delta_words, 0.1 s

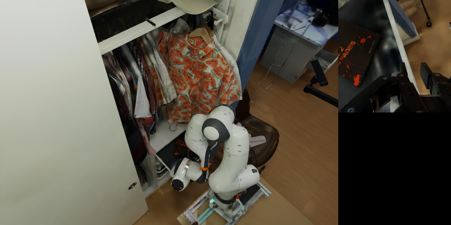R 147 1444 550, 29 78 55, 36 45 -82, 27. Camera 1409, 0 81 58, 100 0 0

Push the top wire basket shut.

R right 23 down 13 near 15 tipnear 4 ccw 7 tipright 7 close 1
